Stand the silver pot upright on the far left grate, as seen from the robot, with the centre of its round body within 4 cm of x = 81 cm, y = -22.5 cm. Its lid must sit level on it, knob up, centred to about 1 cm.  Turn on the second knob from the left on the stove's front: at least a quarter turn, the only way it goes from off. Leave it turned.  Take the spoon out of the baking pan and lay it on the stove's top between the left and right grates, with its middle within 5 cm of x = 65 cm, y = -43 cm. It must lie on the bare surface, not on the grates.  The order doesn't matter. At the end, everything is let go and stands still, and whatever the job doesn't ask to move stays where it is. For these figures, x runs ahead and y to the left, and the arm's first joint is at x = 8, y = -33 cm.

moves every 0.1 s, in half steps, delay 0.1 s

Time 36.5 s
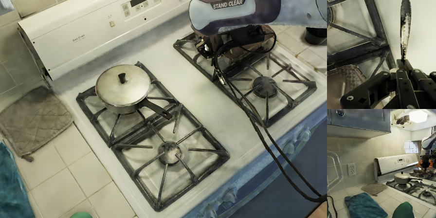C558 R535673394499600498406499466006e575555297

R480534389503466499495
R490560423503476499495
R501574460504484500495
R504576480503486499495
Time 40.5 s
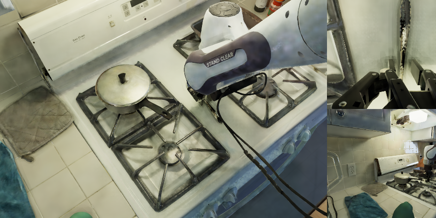C558 R532692378500600499412499452031e574554294

R516386466
R527400427502498501500
R540426391502496501500
R548470349502494501500
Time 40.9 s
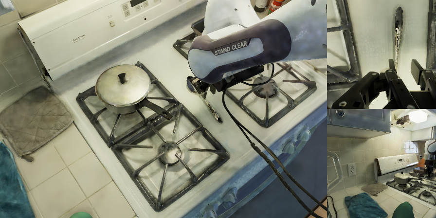C558 R534679374500600499414499450031e579548286

R551500320502494501500
R552514307504492501500
R551518303506492502500
R551516305505492504500
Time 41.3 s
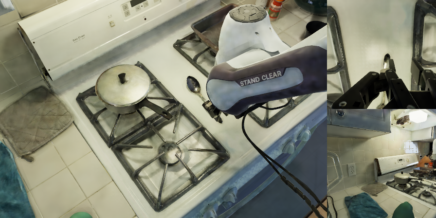C558 R542681349502600497416500445031e587541272

R551514309507492505500
R546510327508494507500
R541506344508494507500
R531500381508496507500
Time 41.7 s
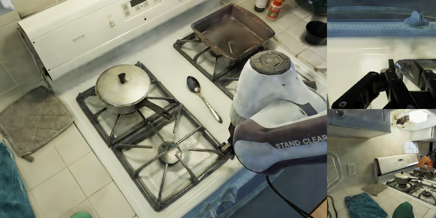C558 R549685323502600496419500441031e596538259

R521498411508498507500
R510494448509502506500
R500492472507502505500
R496492490507502505500
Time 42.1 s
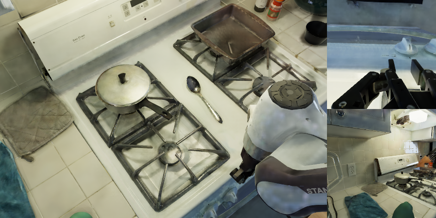C558 R553685312502600497421500439031e602537250

R493494497506502507500
R493496497504504506500
R493496497505504504500
R493498495503504503500
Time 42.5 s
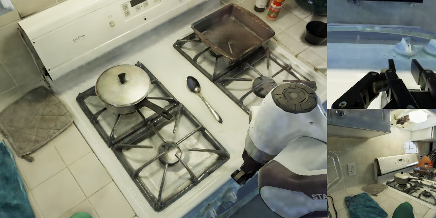C558 R552685312501600499420500440031e603537248

R495498496
hold
hold
hold
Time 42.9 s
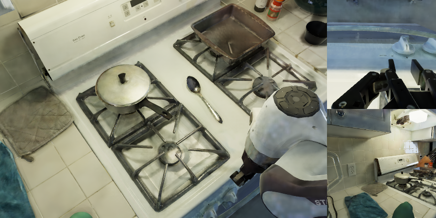C558 R552684311500600500420500440031e604537248

hold
hold
hold
hold
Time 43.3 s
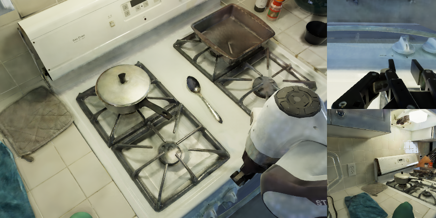C558 R552684311500600500419500441031e604537247

hold
R503522497500498500470
R507546494500498500470
R512574492500498500472
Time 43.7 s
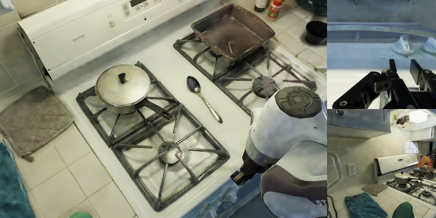C558 R552685311499600501419500441019e602537250

R515596489498498499482
R514602493497498497491
R510602497495498496500
R499588497495498496500
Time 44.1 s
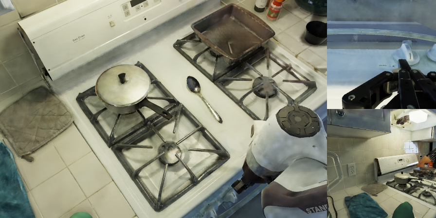C558 R553697309498600501420499440000e594538260

R491574496
R477550493
R464532488
R456520480
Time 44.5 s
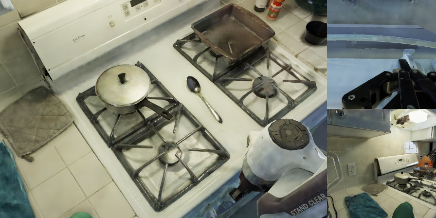C558 R552705307499600500420499440000e585540269

R453516477
R457520478
R463528481
R475538488
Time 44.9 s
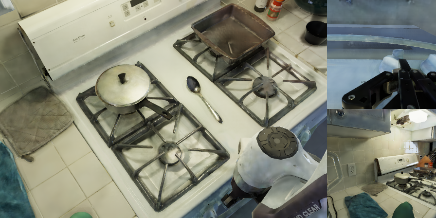C558 R547706303499600500420499440000e582541271

R484544496
R490538503
R493530506
R497522507
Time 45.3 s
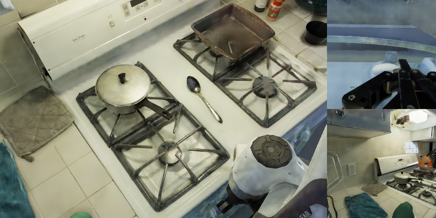C558 R545709301499600500420499440000e578543273

R497518507
R497514507
R497512507
R498510506
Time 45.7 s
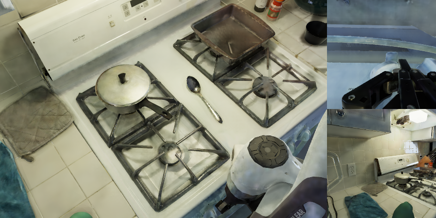C558 R545711302499600500420499440000e576544275

R501506503
hold
hold
hold
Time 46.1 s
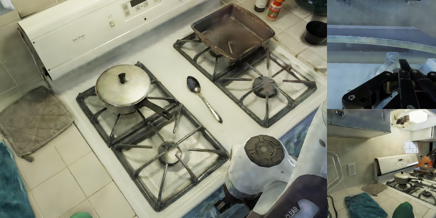C558 R545712302500600499420499440000e574545276

hold
R499456502502500501540
R499416502502500501540
R499366504500502500540
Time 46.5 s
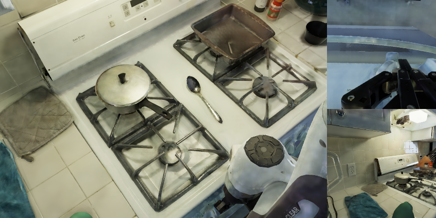C558 R545710302501600499420500440012e579543272

R498324506501502503540
R488304519502500505540
R484302528503498508540
R486332535502498505540
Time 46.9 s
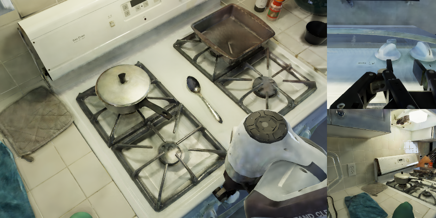C558 R542688307502600500419501441046e596538257

R485362542500496504540
R490404535497496501534
R493436527496496500525
R497466512494496500517
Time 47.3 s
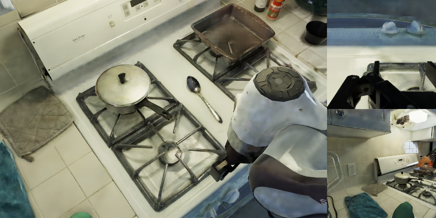C558 R539670314499600502419501442080e609538245

R500482500494496500508
R501492492494496500500
R503494488494496500500
R503496488494496500500
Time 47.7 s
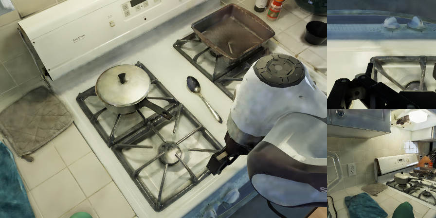C558 R539669316499600502419501442089e610538245

R503494488496496500500
R501494492
R500494494
R500494496
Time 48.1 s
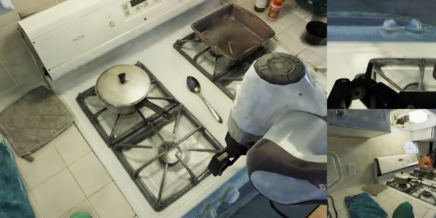C558 R540669315499600500420499440089e610538245

R500496496
R499496497
hold
hold
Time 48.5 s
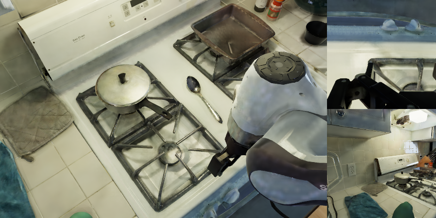C558 R539668315499600500420499440089e610538244

hold
R503502499
R503504499
R501504496
R501504496
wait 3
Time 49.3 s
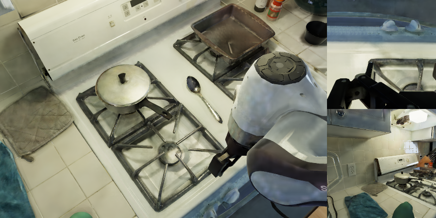C558 R540668314500600500420499440089e610538244

hold
hold
hold
hold
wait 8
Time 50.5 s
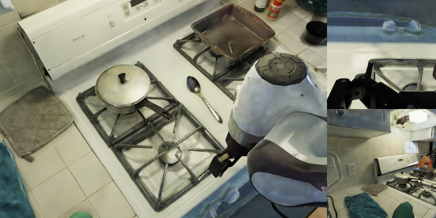C558 R540668314499600500420499440089e610538244

hold
hold
hold
hold
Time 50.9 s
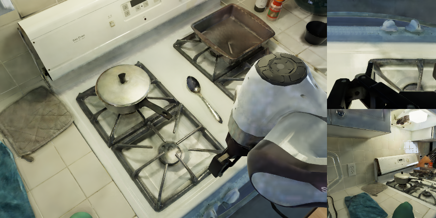C558 R540668314499600500420499440089e610538244

done
